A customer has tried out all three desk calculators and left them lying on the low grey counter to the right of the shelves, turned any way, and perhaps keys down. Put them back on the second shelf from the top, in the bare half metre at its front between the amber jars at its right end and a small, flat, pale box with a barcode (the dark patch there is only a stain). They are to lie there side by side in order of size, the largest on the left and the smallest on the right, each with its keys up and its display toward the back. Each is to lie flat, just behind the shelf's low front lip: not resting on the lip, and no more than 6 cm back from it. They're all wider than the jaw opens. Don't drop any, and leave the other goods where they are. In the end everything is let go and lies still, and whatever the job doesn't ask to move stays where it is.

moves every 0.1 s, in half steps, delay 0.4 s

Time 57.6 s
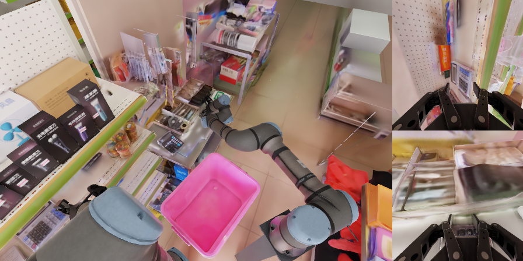C553 R515800524453581535559500581057 L378702308419556517551581472065

R505492491 L530498536502512507500
R507492490500496503500 L530498538503512508500
R509492490500494500500 L530498538505512507500
R509492490500494500500 L531498540505512507500
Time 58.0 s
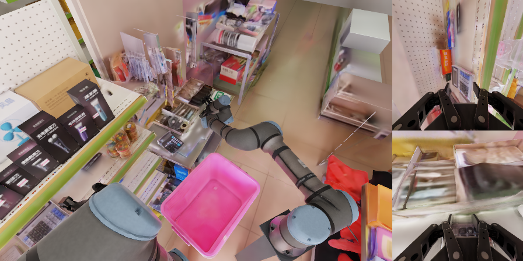C553 R516800523453581534559500581057 L381702312419554521548583471065

R509492490500494500500 L531498540505514507500
R509492490 L527498536503512506500
R509492490500494500500 L527498536502512507500
R509492490500494500500 L528498537503512508500
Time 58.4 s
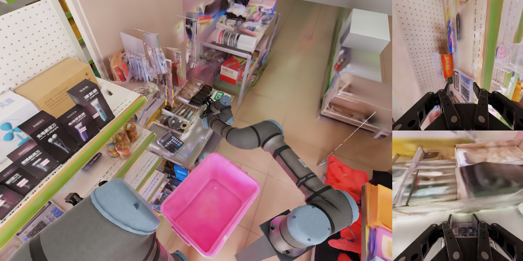C553 R517800521452581534557500582057 L384702316418551526544585470065

R509492490500494500500 L530496538503512508500
R511492491501494501500 L531496540505512507500
R511492491501494501500 L530496541505514507500
R511492491501494501500 L530498541505514507500
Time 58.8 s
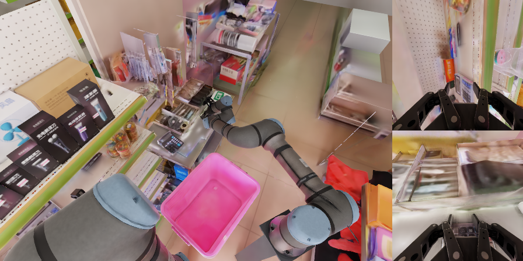C553 R518800520451581532555500583057 L388702321419549531540586469065

R509492490500494500500 L528498537505512507500
R509492490500494500500 L528498537505512507500
R509492490500494500500 L528498537505512507500
R509492490500494500500 L530498538505512507500
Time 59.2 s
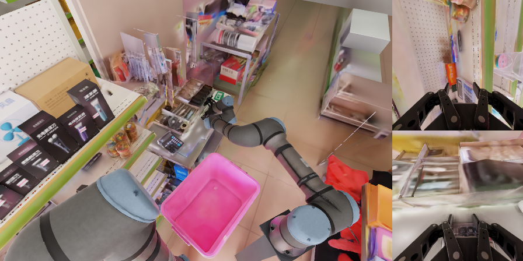C553 R520800519450581531553500585057 L391701326419546536536588468065

R511492491501494501500 L530498538505512507500
R511492491501494501500 L531498540505514507500
R511492491501494501500 L531496540505514507500
R509492490 L528498537503512506500
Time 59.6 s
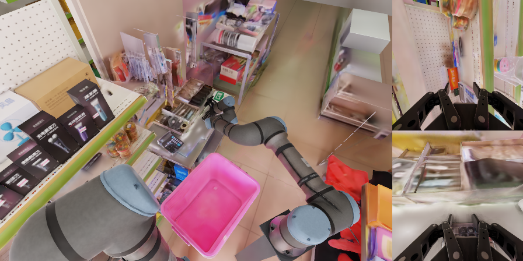C553 R521800517450581530551500586057 L395701330419543541531590468065

R509492490500494500500 L528498537504512504500
R509492490 L528498537506512505500
R509492490500494500500 L530498538506512505500
R509492490500494500500 L531498540506514505500
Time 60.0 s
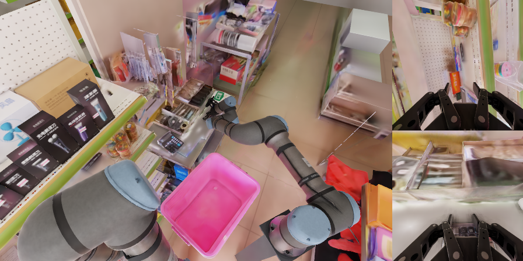C553 R523800516449581529549500587057 L398700335421540546527591469065

R511492491500494500500 L533498541505514507500
R511492491500494500500 L533496541505514507500
R511492491500494500500 L528498537505512507500
R505480494500496503500 L525498534504510504500
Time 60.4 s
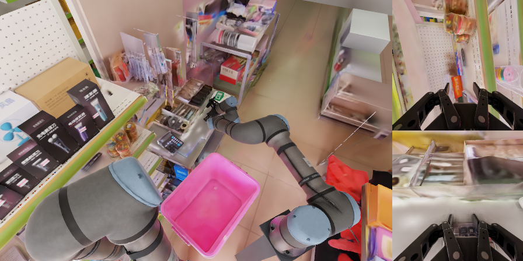C553 R524800514449581528547500588057 L402700339422537551524592469065

R503468497500500503500 L524498530504510504500
R497456500 L522498529504510504500
R494448503499504504500 L522498529504510504500
R493444505499504504500 L522498529504510504500
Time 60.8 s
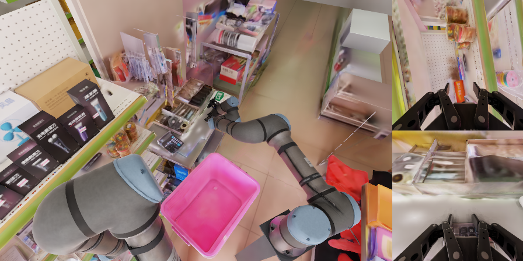C553 R525800513448581527545500589057 L405700344424534556520593470065

R493442505497504503500 L521498527504510504500
R493442505497504503500 L521498527504510504500
R494454503 L516500521503506503500
R500462500496508507500 L519498523503508503500
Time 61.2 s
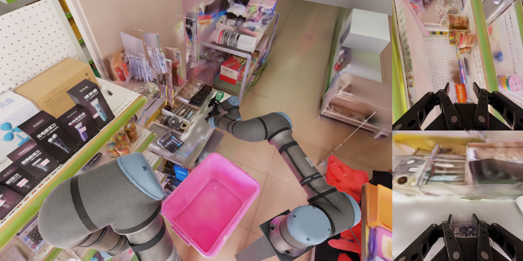C553 R526796513447581527546501589057 L408700347426532559517594471065

R506468497493512510500 L524498527504510504500
R513470495492516512500 L528498531504512504500
R515472495491518513500 L533498536506512505500
R515474495491518513500 L531498534506512505500
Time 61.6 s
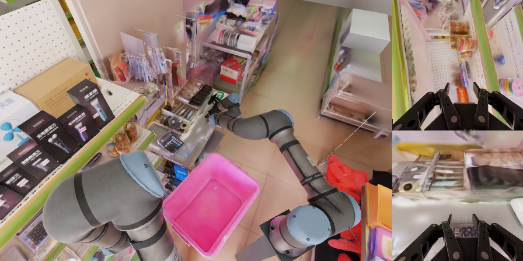C553 R525791513447581527547502588057 L410699350428530562515595472065

R515478495491518513500 L532498533506512505500
R515480495493516513500 L534498534507514504500
R515484495493516513500 L537498534507514504500
R514484497492514512500 L538498535507514504500
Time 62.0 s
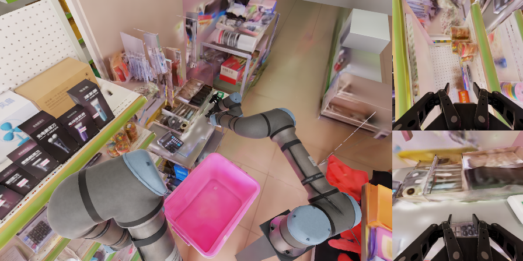C553 R527788512445579527553507585057 L413699354430527566512596473065

R514486497492514512500 L538498535509514505500
R514486497493514510500 L538498535509516505500
R513486495493514510500 L537498531507514507500
R513486495493514510505 L538498530507514504500
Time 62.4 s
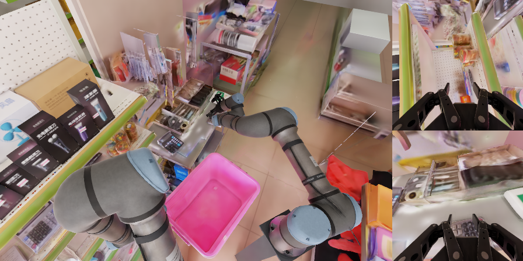C553 R529787511443577529558513580057 L417699358433524571509597476065

R513488495493514510505 L541498530507514504500
R514488494492514512505 L542498528507516504500
R515488495492514512505 L544496529509516505500
R515486495492514512500 L545496528509516505500
